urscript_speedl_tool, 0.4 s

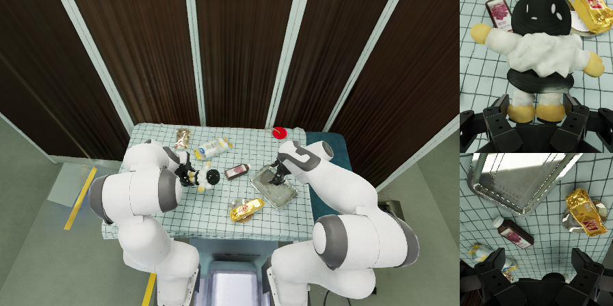R 216 1014 558, -51 85 14, -24 1 -97, 85. L -173 1099 579, 50 87 1, 3 -1 -100, 69. Camera 1224, 1 83 55, 100 -2 0

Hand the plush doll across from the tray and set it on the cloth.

speedl(in_tool([0.056, -0.002, -0.029, 0.05, -0.25, 0.10]), a=5) # right
rq_move(0) # right
speedl(in_tool([-0.130, -0.007, -0.067, 0.00, 0.00, 0.00]), a=5) # left
rq_move(167) # left
